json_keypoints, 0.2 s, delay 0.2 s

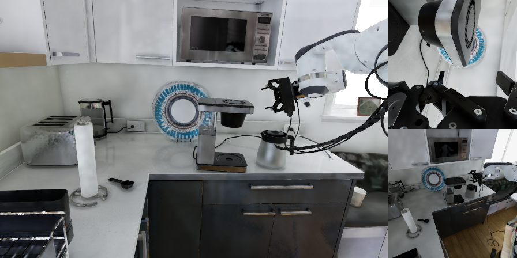R 740 -310 369, 93 7 -35, 35 4 94, 87. Camera 53 623 537, 76 -58 -29, -60 -80 4
{"arm": {"points": [627.8, -318.2, 410.9, 720.9, -311.7, 318.3, 758.6, -307.4, 418.8]}}

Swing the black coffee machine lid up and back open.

{"arm": {"points": [644.9, -317.5, 411.1, 742.2, -314.3, 322.8, 775.5, -313.0, 424.9]}}
